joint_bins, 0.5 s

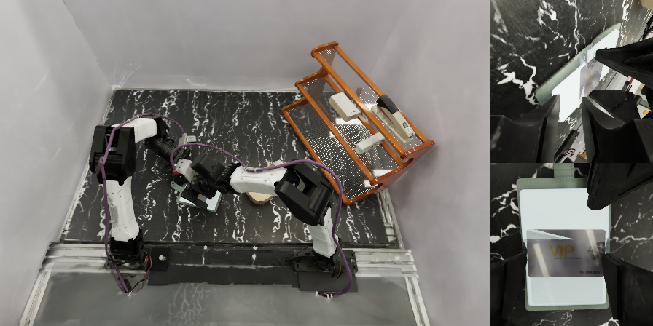R joints 60 114 74 -11 -7 -10, 228 115 32, 21 60 -77, 95 -30 2, 85. L joints -4 125 82 -68 47 26, 284 169 32, -28 -72 -64, -21 -60 77, 22. Camera -179 -40 931, 51 0 -86, 1 -100 1

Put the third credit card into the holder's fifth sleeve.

128 128 128 128 128 128 225 128 128 128 128 128 128 60
